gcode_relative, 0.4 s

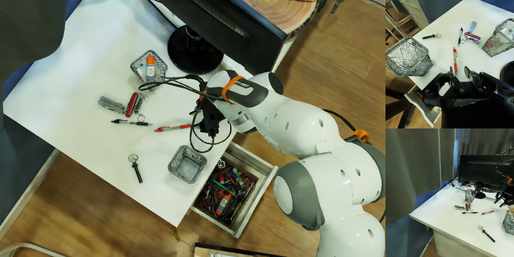R 483 358 80, -18 61 -77, 96 28 0, 41. Camera 136 305 1376, 24 4 -97, 15 -99 -1

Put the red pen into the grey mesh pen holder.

G91 G1 X-1.3 Y8.8 Z-20.0 A0.0 B0.0 C0.0 S41.0
